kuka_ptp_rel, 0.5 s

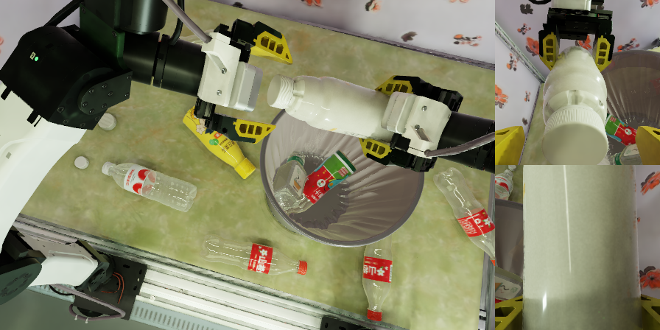R joints 9 95 111 -69 -47 -77, 352 -129 361, 30 79 -54, 89 -2 46, 57. L joints -26 95 112 -49 52 52, 320 13 416, 14 -93 -33, -92 0 -39, 76. Camera 135 0 773, 24 6 -97, 26 -97 1

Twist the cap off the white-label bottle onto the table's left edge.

R: GRIP(39.3)
L: PTP_REL {A1 0.00, A2 0.01, A3 -0.22, A4 0.21, A5 -0.02, A6 0.00}
L: GRIP(75.8)
